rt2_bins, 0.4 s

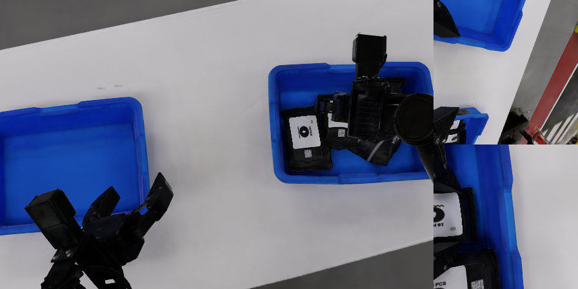R 539 -264 25, 36 -10 -93, -29 -96 -1, 66. L 428 145 209, 70 -38 -60, -6 -87 49, 91. Camera 219 66 1060, 27 -6 -96, -22 -98 0

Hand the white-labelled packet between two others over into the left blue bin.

0 129 128 143 128 128 128 111 132 107 126 80 135 113 30
